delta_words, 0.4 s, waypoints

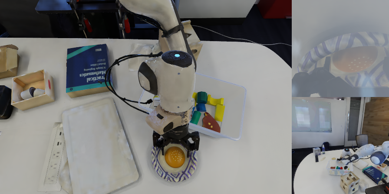R 88 574 71, 7 87 -49, 98 -14 -11, 78. Camera 598, -2 89 45, 100 2 0

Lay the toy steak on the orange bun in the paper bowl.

R left 8 near 2 tipaway 1 cw 1 open 1
